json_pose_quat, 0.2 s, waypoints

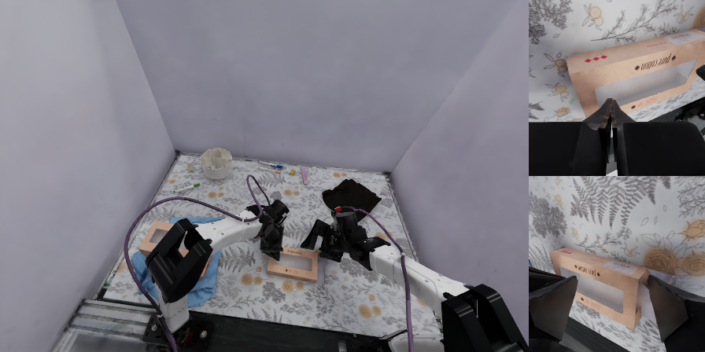R 287 -106 59, 41 45 -79, -6 -85 -52, 85. L 248 20 48, 6 -37 -93, -10 -93 36, 0. Camera -42 64 805, 66 4 -75, 10 -99 3
{"right": {"position": [0.287, -0.106, 0.059], "rotation": [0.260, -0.942, 0.088, -0.196], "gripper": 0.085}, "left": {"position": [0.248, 0.020, 0.048], "rotation": [0.186, 0.981, -0.041, 0.040], "gripper": 0.000}}

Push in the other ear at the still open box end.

{"right": {"position": [0.276, -0.096, 0.053], "rotation": [0.256, -0.941, 0.097, -0.198], "gripper": 0.084}, "left": {"position": [0.248, 0.030, 0.036], "rotation": [0.160, 0.986, -0.037, 0.035]}}
